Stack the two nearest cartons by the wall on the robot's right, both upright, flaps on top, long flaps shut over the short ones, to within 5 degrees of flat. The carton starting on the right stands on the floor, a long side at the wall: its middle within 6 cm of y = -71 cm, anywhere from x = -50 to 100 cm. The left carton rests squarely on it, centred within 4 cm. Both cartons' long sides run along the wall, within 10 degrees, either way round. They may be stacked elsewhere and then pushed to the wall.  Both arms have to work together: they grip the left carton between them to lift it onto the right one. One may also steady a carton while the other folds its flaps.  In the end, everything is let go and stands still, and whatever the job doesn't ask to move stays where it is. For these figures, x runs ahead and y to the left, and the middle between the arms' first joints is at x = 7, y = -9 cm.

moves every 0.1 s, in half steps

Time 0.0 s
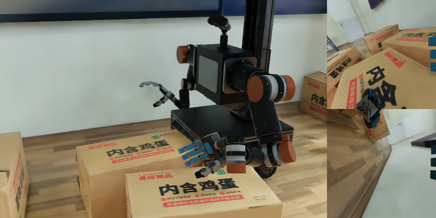C520 R475680801426562473560541431141e541665854 L531677564413535464462501593144e607662559

L483504505507494492500
L469510510515486482500
L457514512520482475500e467480490
L452518514524478468500e464474489
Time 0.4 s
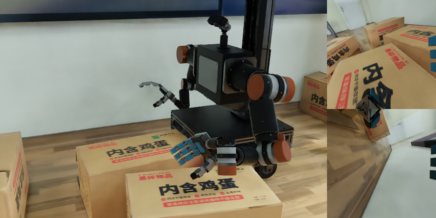C520 R475680801426562473560541431141e541665854 L524680565425553460451496587144e601660559

L458522515524478464500
L461520513523478466500
L465516513521478465500
L469514514520478463500
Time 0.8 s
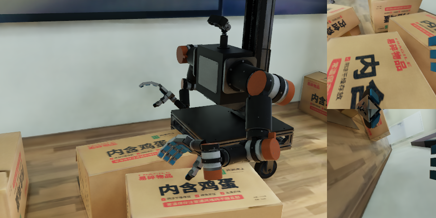C520 R475680801426562473560541431141e541665854 L517685568451578460435499576144e589655560

L471510515520478463500
L472506517520480463500
L476502519520480463500
L476498519518478462500
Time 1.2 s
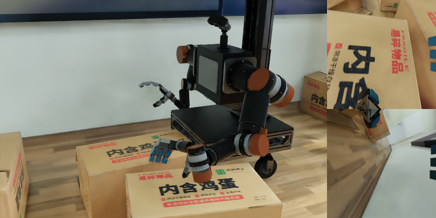C520 R475680801426562473560541431141e541665854 L511686571484593468424509564144e579648561

L482496515513484471500
L487494512509488480500
L493498506506494489500
hold
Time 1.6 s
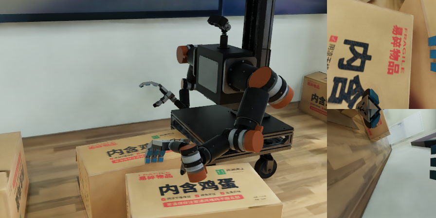C520 R475680801426562473560541431141e541665854 L509685573498596473421515560145e573643562

hold
hold
hold
R482516504510498495500 L502506501494500493500
R465534508520494492500 L504510500490500486500
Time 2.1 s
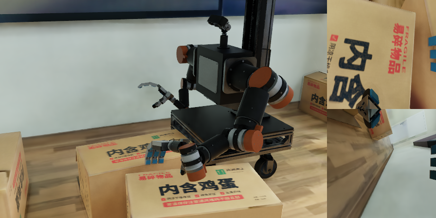C520 R473683802428565475562543434140e540664856 L510686573502595470422520559144e573642562

R448548515529490490500 L504514500485498482500
R437560520537490486500e479476533 L504518500480498478500
R435562525542490485500e477474532 L504522501479500475500
R435562527542488485500 L501520503481500476500
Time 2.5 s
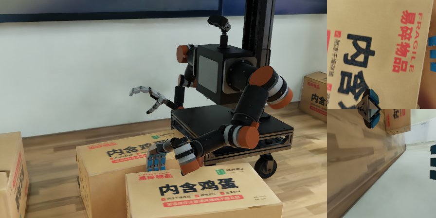C520 R460696806438578490572551453140e534659862 L511691573519588457427542554144e569638564

R437560526541488487500 L495516509485498477500
R439560527541490487500 L488512515489494479500
R442560524540488485500 L485504522492496486500
R444558520540488485500 L484498526495498492500
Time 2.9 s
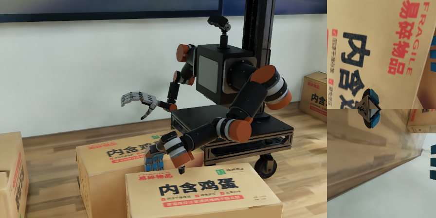C520 R447710811447584510581554477140e527654866 L508693577532581451431555547144e562632568

R451556516539490487500 L487498525496498492500
R457554512539490487500 L488498527498498495500
R463554508536488488500 L486498533499498497500
R467554503535488487500 L484500537499498497500
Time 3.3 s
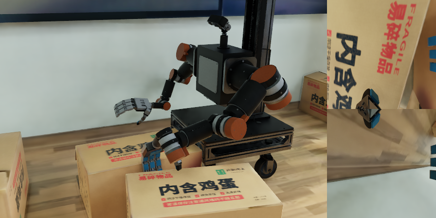C520 R438723813454584530588548499140e520651867 L505693583536579450433559545143e559631572

R474554495535488487500 L484500543
R480552491532486488500 L483500547501498498500
R488528493515492495500 L481502551
R494504498 L481502553
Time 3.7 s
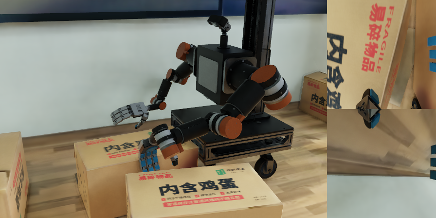C520 R435730812457580541590542513141e515650865 L502693593537579451433559544142e557631577

L479504552501500503500
L479506552
L481510551503500503500
L479510550504498506500
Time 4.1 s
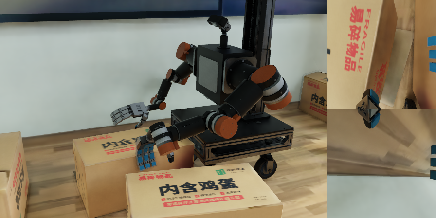C520 R435731812457580541590542513141e515650865 L497695604536580452431557544142e555632583

L478512547504498506500
L480512548504500508500
L480510548505500508500
L478512547505502508500
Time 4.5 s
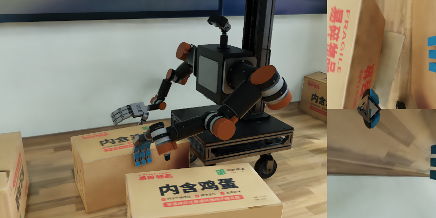C520 R435731812457580541590542513141e515650865 L492697614531584455427551546141e555634588

L476512549503502510500
L476512547503500510500
L476514547502502511500
L476514547500502513500
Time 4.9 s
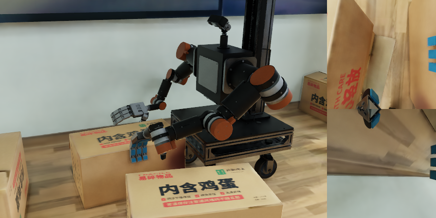C520 R435731812457580541590542513141e515650865 L486700624523587456424544547141e554636594

L476512547500502513500
L476514547500504513500
L476514547499504515500
L475512546498504516500
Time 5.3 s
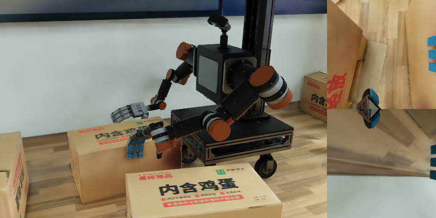C520 R435731812457580541590542513141e515650865 L480703634512588454420536549141e555638600

L475514546496506516500
L475514546496506516500
L475512546496504518500
L477512545494504517500
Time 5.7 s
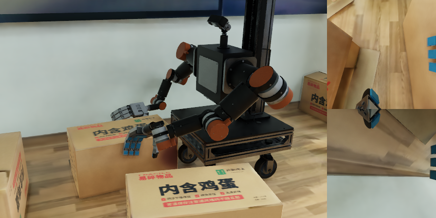C520 R435731812457580541590542513141e515650865 L474705643498587451418527550141e555639607

L478512543492506516500
L476512542492506516500
L481508534495504513500
L489506524497502509500
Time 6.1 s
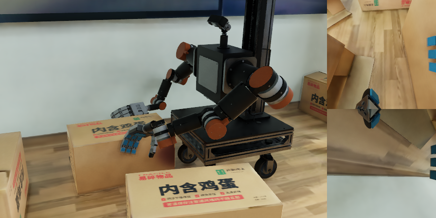C520 R435731812457580541590542513141e515650865 L470707651487583446417520552141e556639612

L493504512
L500502504e498498493
Le500500489
hold
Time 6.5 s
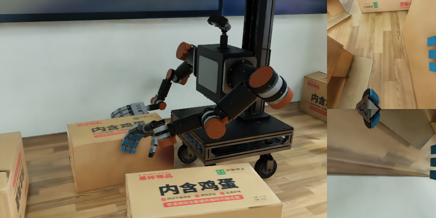C520 R435731812457580541590542513141e515650865 L469708652485583446417519552141e556639612

hold
hold
hold
hold
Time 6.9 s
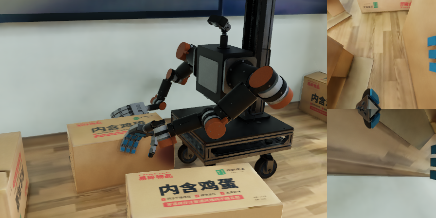C520 R435731812457580541590542513141e515650864 L469708652485583446417519552141e556639612

R504502489501498498500 L498510489492508505500
R506502479499496497500 L496520475481516512500
R505502468497494497500 L495526466473522516500
R506504462495492496500 L493532461467528520500
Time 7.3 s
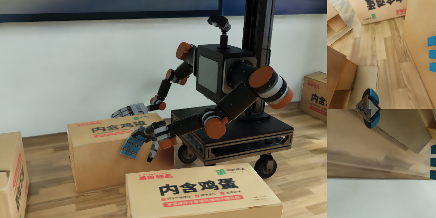C520 R436731807457582538590540515141e514651864 L468712646469571436423520560142e556640611

R506504460495490496500 L493532468467532520500
R508504460495492496500 L494530476467532520500
R507504458495492496500 L491524484466532522500
R507506458495492496500 L492522488466534522500
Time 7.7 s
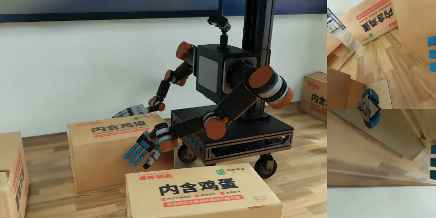C520 R438732798458585532590538520141e512652861 L466718641442545433436526573142e558642611

R505504463498492495500 L491518495469534521500
R506502466498492495500 L490516498471534521500
R505498476495492496500 L490512505471534521500
R504498482496492494500 L491510507471534521500
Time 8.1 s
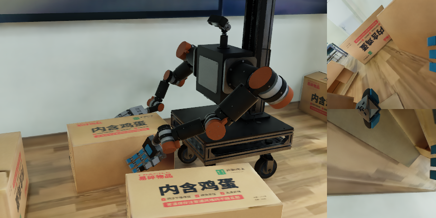C520 R439733791460587527591534524140e510652860 L463721641419519444452534581142e560645611

R500498487498492495500 L488506515471536521500
R500496487498492495500 L489502519473536522500e504502501
R500492487497492497500 L492498516479530518500
R500488487497492497500 L492498510480526514500
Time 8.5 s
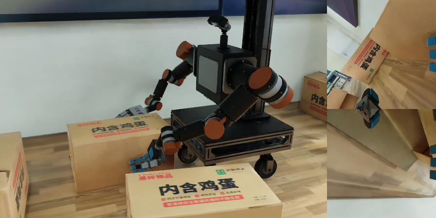C520 R439732788461589523590532529140e507650860 L461721644406496465467544584142e561646611

R500482487496494499500 L492496505485522512500
R500478487496494500500 L492496499491518507500
R500476487496494500500 L493496495493516508500
R500476487496494500500 L493494495493514508500
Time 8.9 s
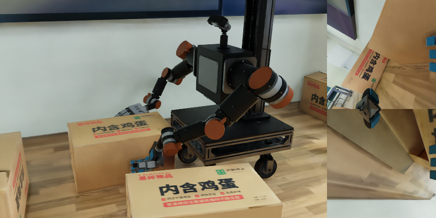C520 R440727786461590518589532532139e506647861 L459720644403487479475548584141e561646610

R502474484496494500500 L495496496492514505500
R502470482497494503500 L493494495492514505500
R504466478497494503500 L494492493492514505500
R503466475495494502500 L494492493492514505500
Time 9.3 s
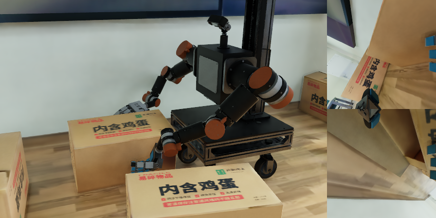C520 R440721782458590514587535535138e505645863 L458719643402483490482553583140e561646608

R503466475494494504500 L493494495492514505500
R505466474496494505500 L494494493490514505500
R505466474496494505500 L496492494490514505500
R506466472496494505500 L496494494492512504500
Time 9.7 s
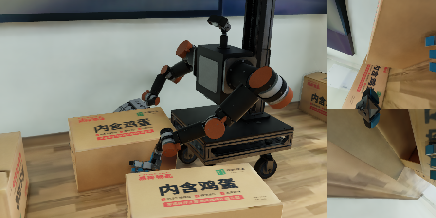C520 R441714776455589509584539538136e504643864 L457718642402479502489558580140e560645606

R506466472496494505500 L496494494492512504500
R507468470497494503500 L496494494492512504500
R507468470499494504500 L496494494492510504500
R508468471498494506500 L496492494493510502500
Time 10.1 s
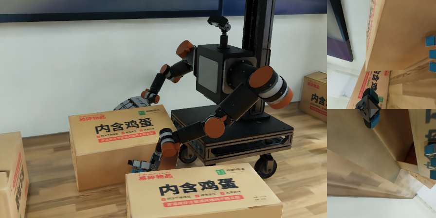C520 R442707770451587506581543541136e503642864 L456717640403477512495563577141e560644605

R509470469497494503505 L496488492491512501500
R510470467499494504500 L497488490491512501500
R508470467498494506500 L497486486494512500500
R508470467499494504500 L496484482492512499500
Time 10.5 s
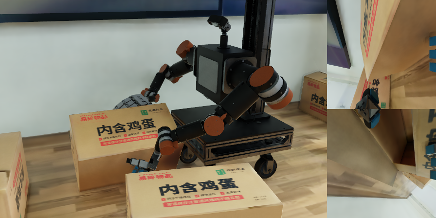C520 R444700763448586502577546544137e502641864 L456714638405478522502568574143e558642601

R509468465499494504500 L497476456491512497500
R510464461498494506500 L499470434489512494500
R510464457500494506500 L502462420488512493500
R510466455500494506500 L503458416488514491500
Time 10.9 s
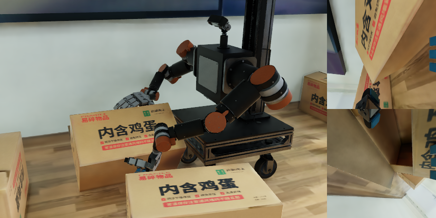C520 R447693755445583500573549547140e500641862 L456707624407486534513573567144e557637592

R511468453500492504500 L503452416492512493500
R514470452500492504500 L504446419493510495500
R513472454500492504500 L503436433499510497500
R513474454501492503500 L499426444506508500500
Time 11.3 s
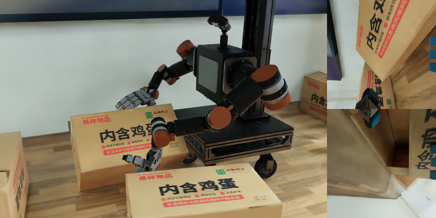C520 R449687745442582497569551552140e497642858 L458695609410490542521574564144e556631582

R512476451500494504500 L496416458512508502500
R512478451500494504500 L494410470516506504500
R512478449503492503500 L488412491519506507500e497484486
R514478445503492503500 L486418508518506509500e494492498
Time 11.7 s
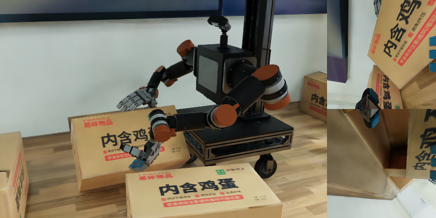C520 R452683734440580496565552556140e494643853 L456676605413481545523566572144e556625577

R514480445501492503500 L485428522518506509500
R516482446501492503500 L484432531517508511500
R514484450503492503500 L486438533517506511500
R511486453503492503500 L488446534516504508500
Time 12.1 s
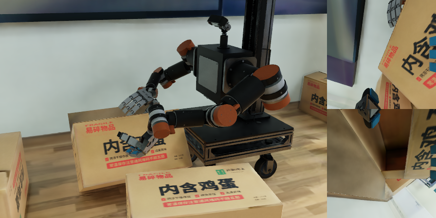C520 R455679723439579494560552561140e490644845 L453662612417469546522558579143e555623577

R510488457505494504500 L487452536514506507500
R511490459505494504500 L487452536512506509500
R510490467 L490462526510504508500e494504517
R507494475502498501500 L492474521509502505500e494506517
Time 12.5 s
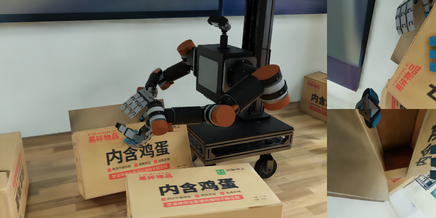C520 R457678715437578494557551565140e487644840 L451653618421460546522552583143e553622580

R502498488 L496488511
R501498498 L499496502
hold
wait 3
R502474505500498504500 L505502504497504501500
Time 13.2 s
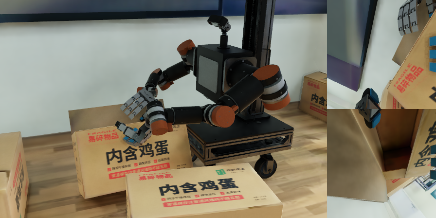C520 R457676714437577494556551565140e487644839 L451652619421459546522551583143e553623581

R505448510503498510500 L508504507497508503500
R505420517505498515500 L512506507496510505500
R508404520506496517500 L516508508496512505500
R502396535511496517500 L515508501495512507500
